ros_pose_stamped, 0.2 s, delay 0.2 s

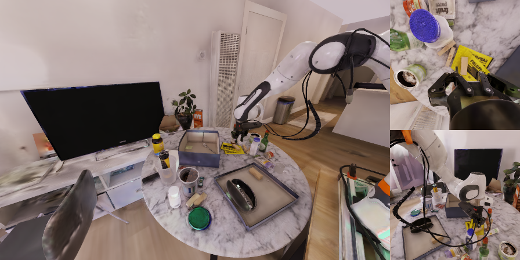R 612 -186 79, -1 -3 -100, 45 89 -3, 47. Camera 260 602 582, 65 -61 -45, -69 -72 -2
pose: {position: {x: 0.6120, y: -0.1862, z: 0.0788}, orientation: {x: -0.232, y: -0.973, z: 0.017, w: 0.003}}
gripper: {position: 0.0468}

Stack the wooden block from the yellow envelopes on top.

pose: {position: {x: 0.6181, y: -0.1835, z: 0.0775}, orientation: {x: -0.225, y: -0.974, z: 0.000, w: 0.003}}
gripper: {position: 0.0462}
